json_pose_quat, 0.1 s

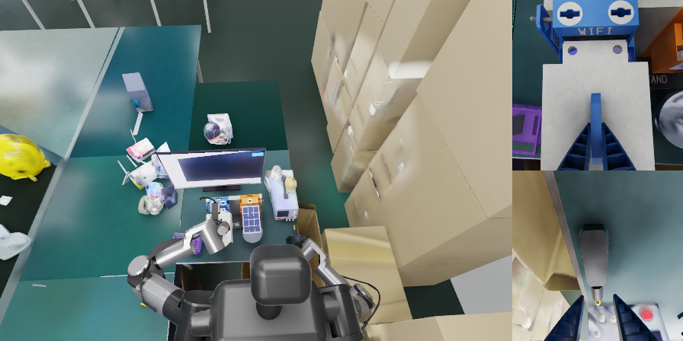R 407 -199 39, 54 -2 -84, 4 100 0, 30. L 412 194 214, 51 2 -86, 3 -100 0, 10. Camera -94 36 1450, 55 -3 -83, -5 -100 0
{"right": {"position": [0.407, -0.199, 0.039], "rotation": [0.284, 0.021, 0.958, -0.006], "gripper": 0.030}, "left": {"position": [0.412, 0.194, 0.214], "rotation": [0.006, -0.964, -0.015, -0.265], "gripper": 0.010}}

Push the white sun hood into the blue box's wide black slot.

{"left": {"position": [0.416, 0.194, 0.214], "rotation": [0.005, -0.964, -0.015, -0.264], "gripper": 0.000}}
